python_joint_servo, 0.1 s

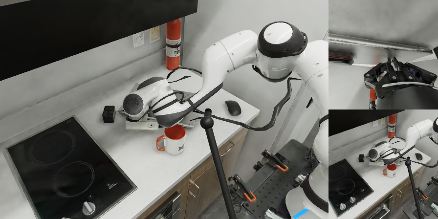R joints -28 70 63 -98 -120 99 120, 727 132 32, 55 -50 -66, 67 74 0, 13. Camera 46 581 741, 57 -47 -67, -64 -77 0
arm.servo_j([-0.482, 1.227, 1.099, -1.710, -2.087, 1.729, 2.087])
arm.gripper.move(0.013)

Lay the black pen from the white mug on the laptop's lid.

arm.servo_j([-0.497, 1.226, 1.104, -1.721, -2.085, 1.740, 2.079])
arm.gripper.move(0.036)
